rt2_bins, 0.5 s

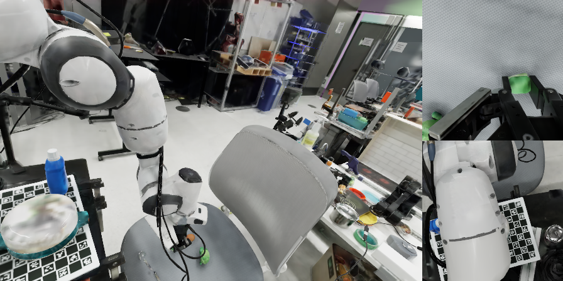R 570 -7 -81, -3 -2 -100, -24 97 -2, 28. Camera 312 -400 657, 54 69 -49, 84 -50 22

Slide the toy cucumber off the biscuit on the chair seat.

0 127 128 120 128 128 128 254
